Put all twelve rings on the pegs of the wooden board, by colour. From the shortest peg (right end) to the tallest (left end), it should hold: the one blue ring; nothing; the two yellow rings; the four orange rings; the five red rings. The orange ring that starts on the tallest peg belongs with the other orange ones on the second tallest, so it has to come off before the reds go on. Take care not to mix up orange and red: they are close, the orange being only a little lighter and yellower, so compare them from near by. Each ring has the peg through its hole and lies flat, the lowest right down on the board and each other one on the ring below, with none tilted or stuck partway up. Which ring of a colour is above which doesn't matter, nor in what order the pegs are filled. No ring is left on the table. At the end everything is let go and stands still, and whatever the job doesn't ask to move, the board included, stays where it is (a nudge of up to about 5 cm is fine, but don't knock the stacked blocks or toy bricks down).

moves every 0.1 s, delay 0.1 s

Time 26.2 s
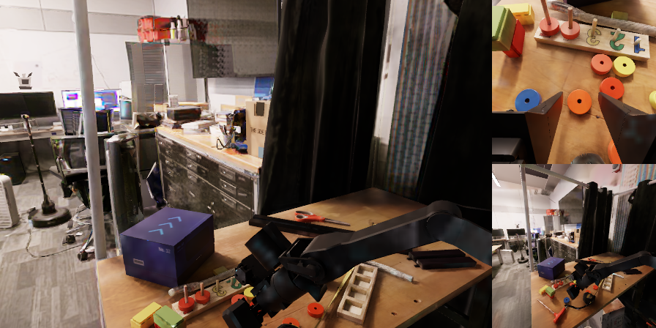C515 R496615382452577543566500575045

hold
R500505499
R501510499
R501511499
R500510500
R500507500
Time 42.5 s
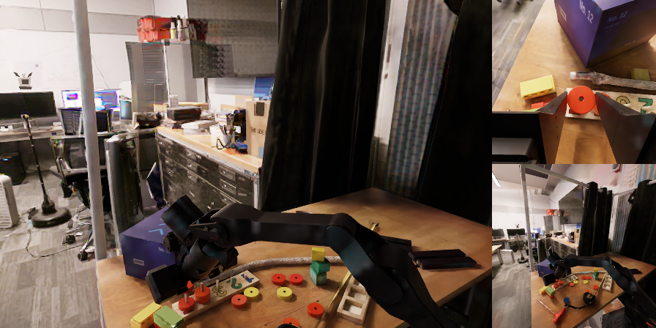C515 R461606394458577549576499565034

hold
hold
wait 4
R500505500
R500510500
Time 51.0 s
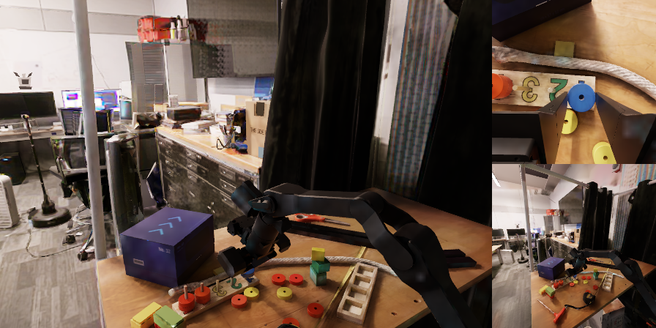C515 R495613417471589535576500565033

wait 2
R499501501
R498502502
R497502503
R498502502
R499502501
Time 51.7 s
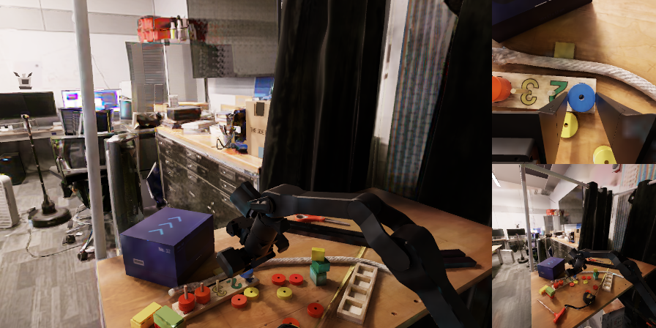C515 R494614418470589535576500565033

R500504500
R500506500
R500505500
R500505500
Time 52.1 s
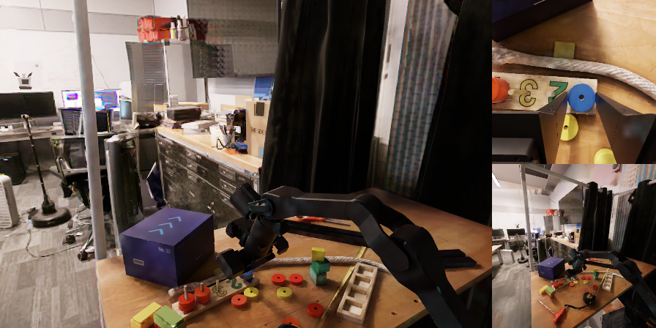C515 R494615418470589535576500565033

R500505500
R500506500
R500504500
R500502500
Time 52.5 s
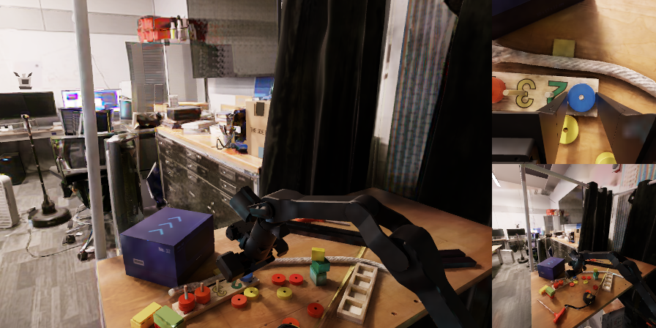C515 R494617418470589535576500565033

hold
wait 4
R500501500500500500514
R500500500500500500514
R500500500500500500510
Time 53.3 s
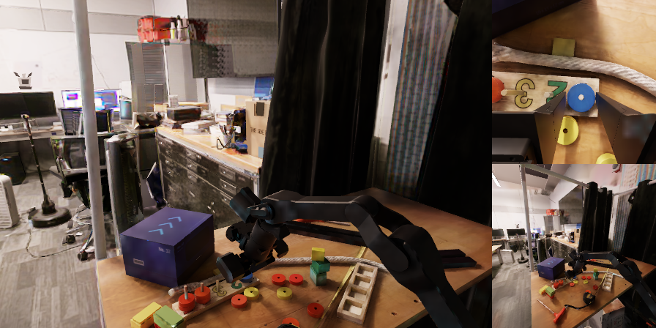C515 R494617418470589535576500565050

hold
hold
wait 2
R501496498
R503492497
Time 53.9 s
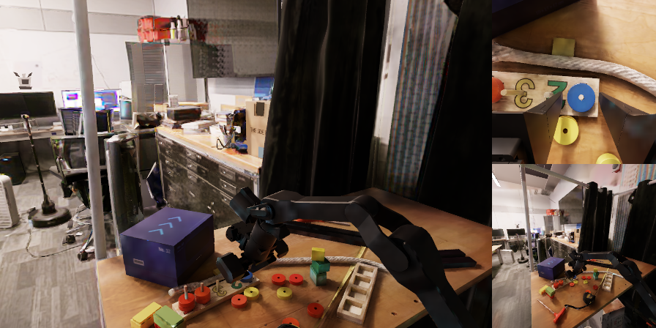C515 R494617418471589535576500565046

R505490493
R507492491
R504496494
R501498498
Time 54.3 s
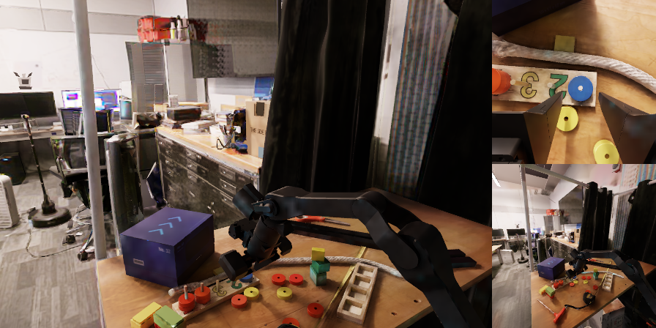C515 R496614416471589535576500565046

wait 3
R501499500
R505499499501501501500
R509499498503502502500
R513500497504503502500
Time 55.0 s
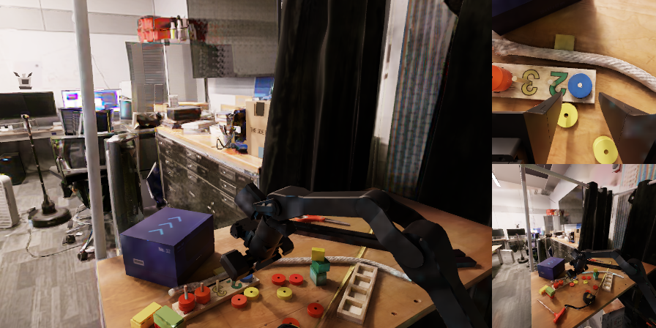C515 R498613415469588537577500564046

R517500496505504503500
R520500494506505504500
R523501491506505504500
R524502489506505504500
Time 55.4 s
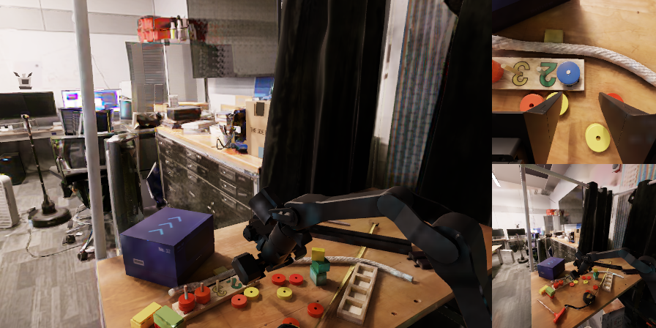C515 R507614412468583546581499559046

R524504488506505504500
R523505488505504504500
R521504489504504503500
R516503491504503502500
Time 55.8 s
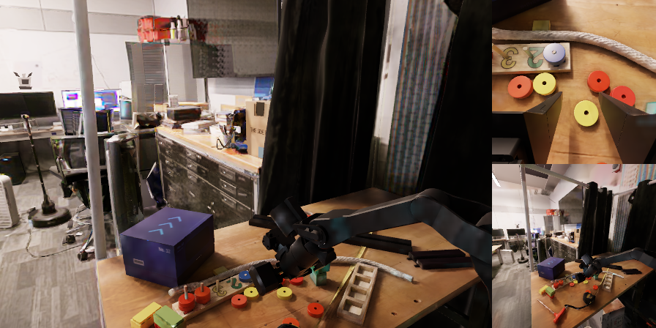C515 R515615408466578553584500554046

R510502494503502501500
R504501498
hold
hold
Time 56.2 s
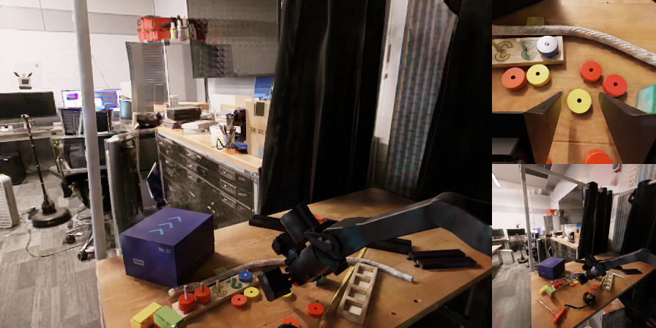C515 R517615407467576555585499553046

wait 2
R500505500
R500509500
R500511500
R500511499
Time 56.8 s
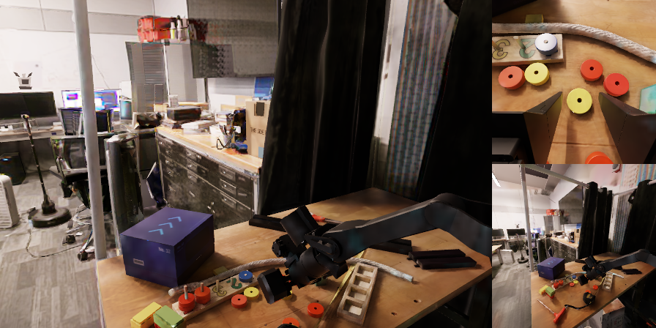C515 R517618407467576555585499553046

R499507500
R499505500
R500502500500500501481
R500502500499500500481
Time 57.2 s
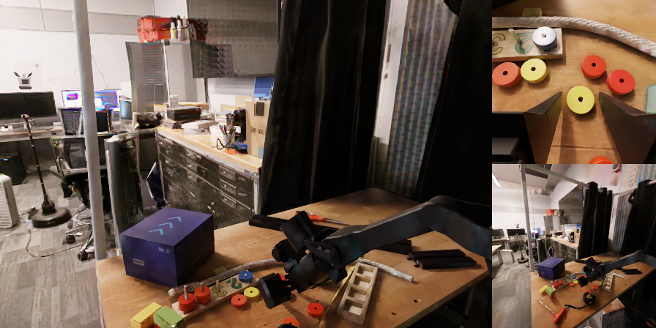C515 R517620407466576555585499553035

R500500500500500500492
R499500500500499500495
R499501499500499500495
R500500500500500500495
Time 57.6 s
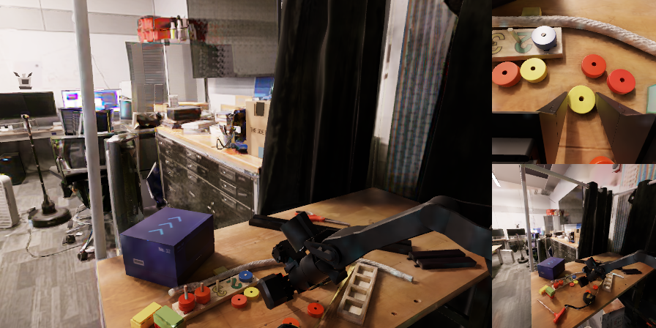C515 R517620407466576555585499553033

R500496500500500500505
R500491500
R488480502
R476472505
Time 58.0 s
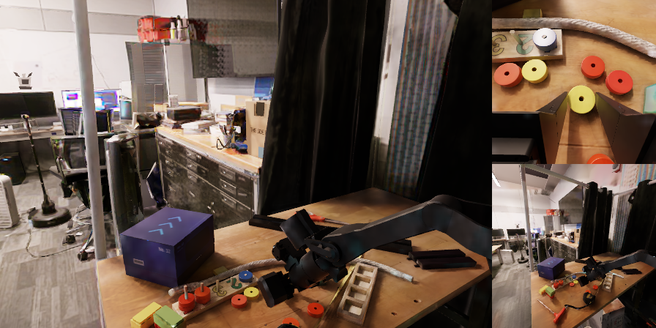C515 R516617407466577555585499553033

R482481503
R495495501
R501502500
hold
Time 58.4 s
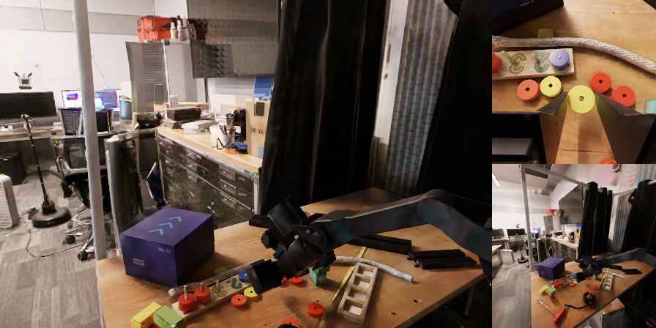C515 R511612408466576555585500553033

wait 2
R494499502500499500500
R480497505500496500500
R463493509500493500500
R452492510500492500500
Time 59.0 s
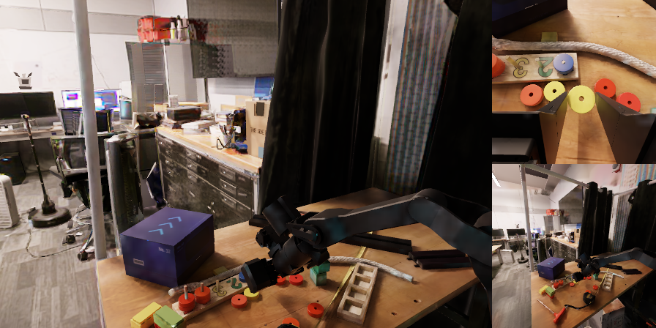C515 R504611410464576554582499557033

R450494508500491500500
R457496506500492501500
R471498502500494501500
R488500501
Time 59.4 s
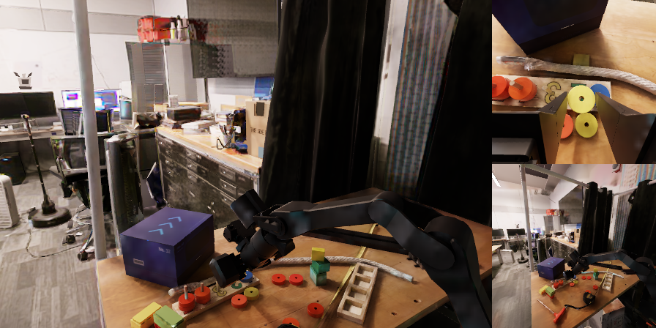C515 R487610411457576549576500565033

R498500501
hold
hold
hold
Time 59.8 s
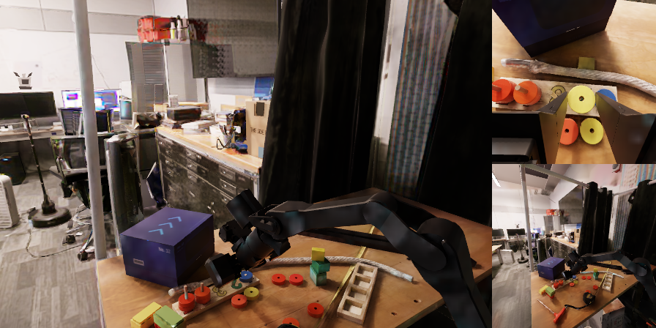C515 R486610412457576549575500566033

hold
R499500501
R497501502
R497502502
R498502502
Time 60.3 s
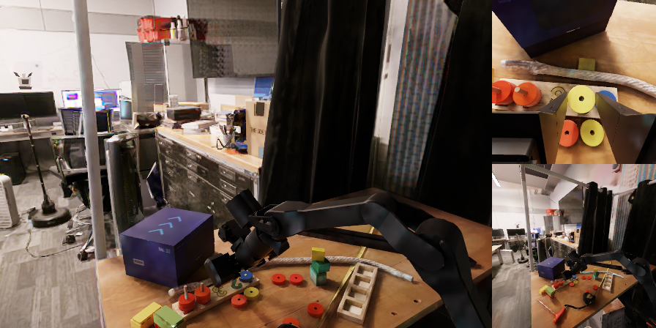C515 R486610412457576549575500566033

R500502501
R500504500
R500504500
R500505500
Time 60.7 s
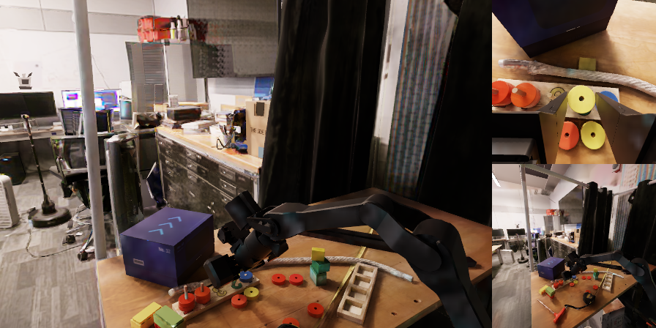C515 R485611412457576549575500566033

R500505500
R500505500
R500503500
hold
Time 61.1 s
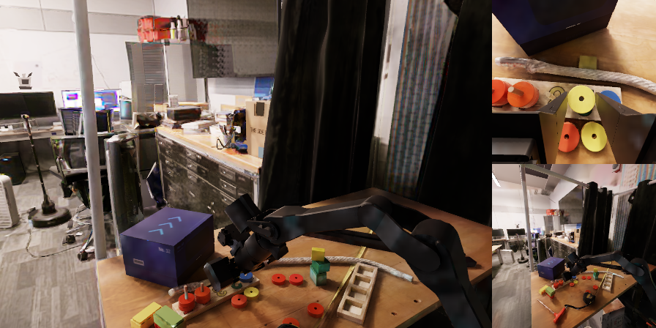C515 R485613412457576549575500566033

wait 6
R500501500
R500502500
R500503500
R500504500
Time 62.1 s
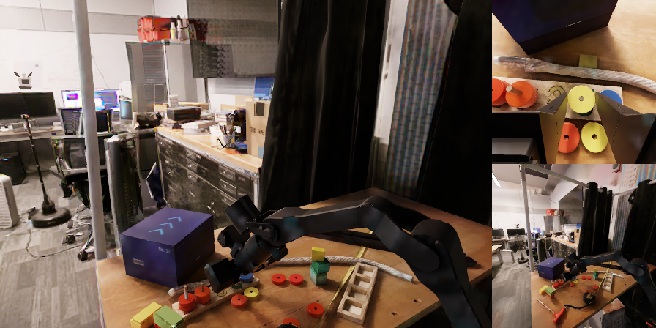C515 R485614412457576549575500566033

R500502500500501500514
R500500500500500500514
R500500500500500500510
hold
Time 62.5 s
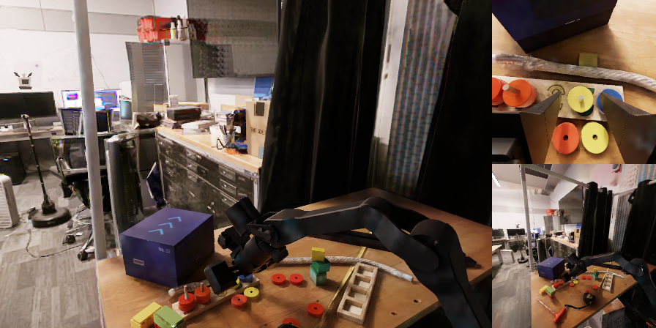C515 R486615412458576549576500566046

hold
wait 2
R502496498
R503492496
R509487489
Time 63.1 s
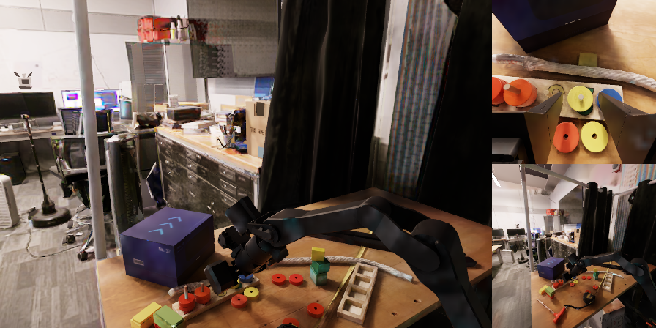C515 R486613412458576549575500566046

R515485483
R518484479
R517484479
R510490487
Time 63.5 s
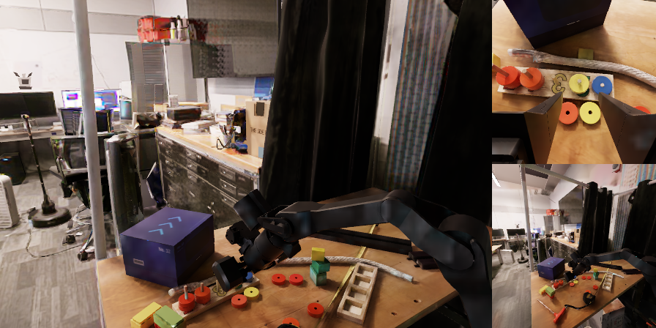C515 R492607405458576549575500566046

R503497496
hold
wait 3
R501502499498501499500
R504505497495502499500
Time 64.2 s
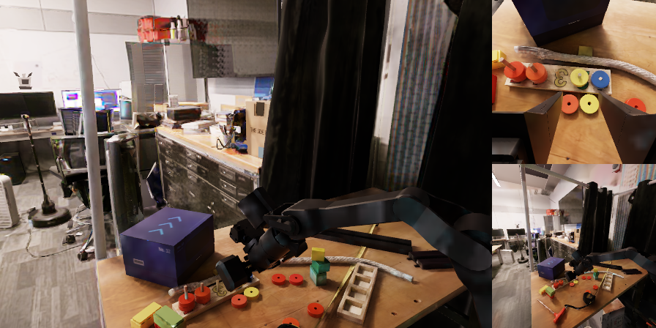C515 R493606403458577548576500566046

R508510493491505497500
R512514490486507496500
R516517485482509495500
R519517482480512494500
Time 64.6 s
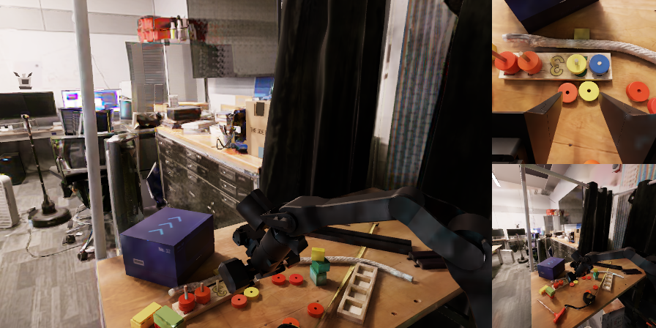C515 R498611399467586538581506558046

R522516479478514493500
R524513478478515492500
R525510476478516491500
R525507475479517490500
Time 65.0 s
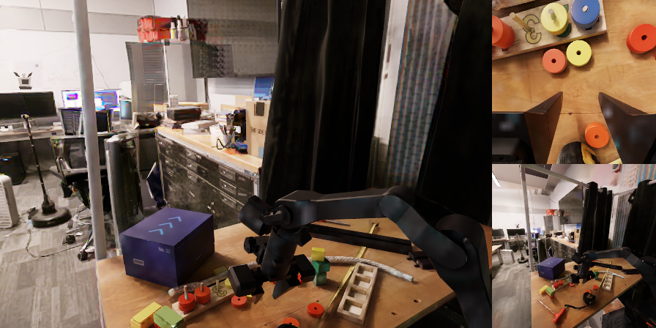C515 R508616391483597515593510536046

R523503476481516490500
R520500478483514491500
R518498481486512492500
R513498486490510494500
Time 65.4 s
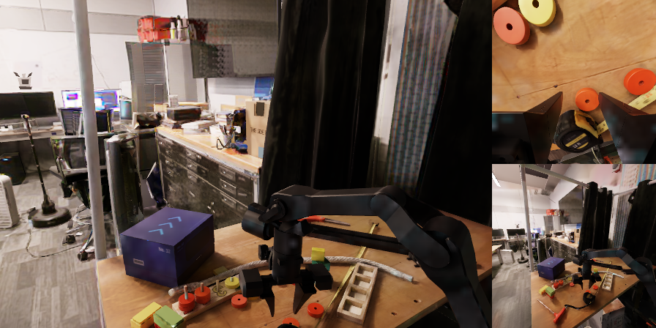C515 R517617382498600494599503515046

R507498492494506496500
R503499497498502498500
hold
hold
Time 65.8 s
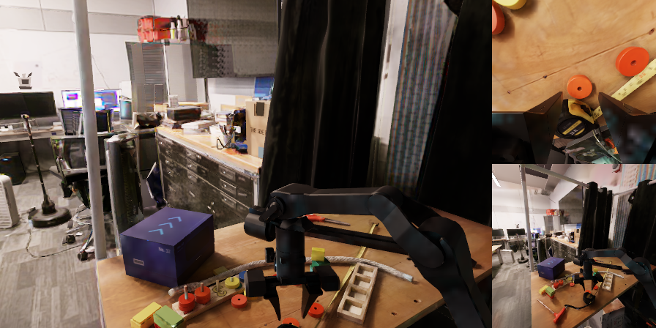C515 R518616380502599489600499509046

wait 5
R500504500
R499510500
R500511500
R500510500
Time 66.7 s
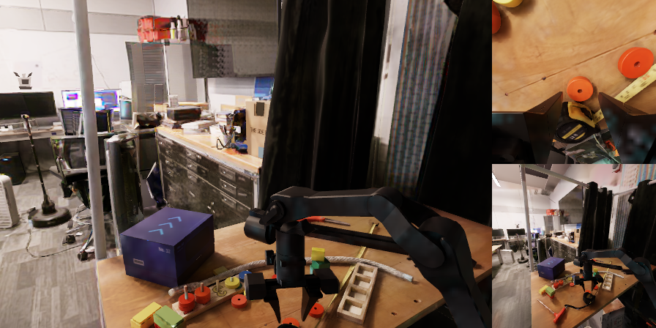C515 R518619380501599489600500510046

R500508499
R499505500
R500502500499500500482
R500501500499500500482
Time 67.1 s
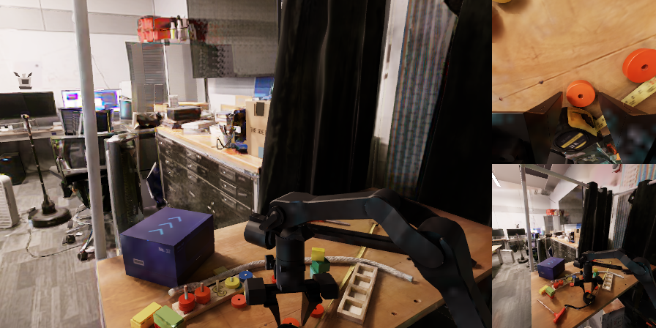C515 R518621380501599489600500510035

R500501500500500500493
R500501500500500500495
R500500500500500500495
R500500500500500500495
R498498501500499500505
R498496502
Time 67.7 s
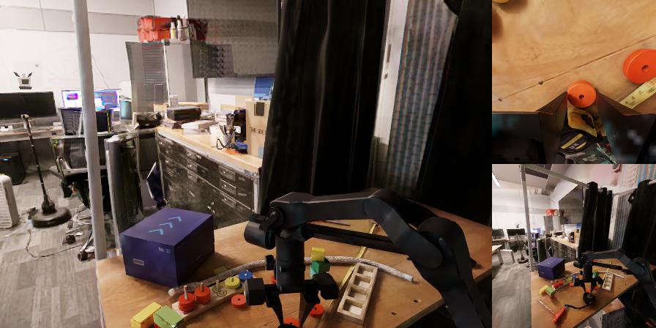C515 R518621380501599489599500510033

R494496505500496500500
R490497508500493500500
R493499506500495500500
R492499505500495500500
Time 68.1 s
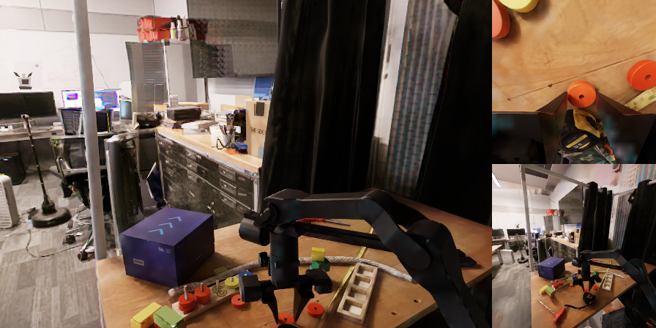C515 R515620382502599488599500517033

R490500507500494500500
R493500505500496500500
R497502503500498500500
R498505503500499500500
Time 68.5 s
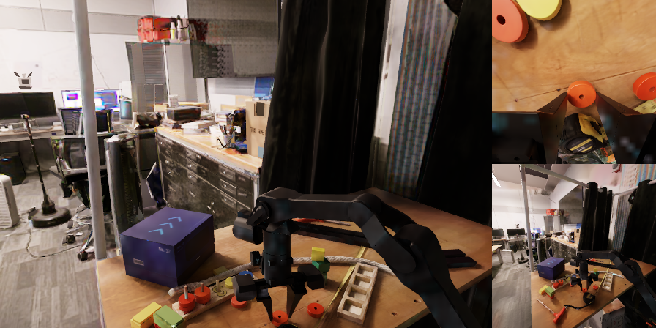C515 R512620384503599488598500522033

R499504502500499500514
R500501500500499500514
R500501500500499500510
hold
